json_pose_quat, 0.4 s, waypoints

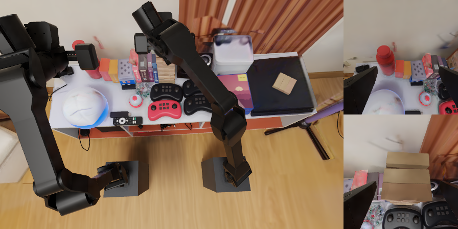R 447 22 276, 67 -1 -74, -3 -100 -1, 86. L 355 288 370, 78 -2 -63, -2 -100 0, 85. Camera 12 13 810, 31 -1 -95, -4 -100 -1
{"right": {"position": [0.447, 0.022, 0.276], "rotation": [0.001, 0.934, -0.013, 0.357], "gripper": 0.086}, "left": {"position": [0.355, 0.288, 0.370], "rotation": [0.006, 0.903, -0.009, 0.430], "gripper": 0.085}}

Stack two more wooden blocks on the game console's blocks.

{"right": {"position": [0.459, 0.023, 0.256], "rotation": [0.002, 0.934, -0.017, 0.358]}}
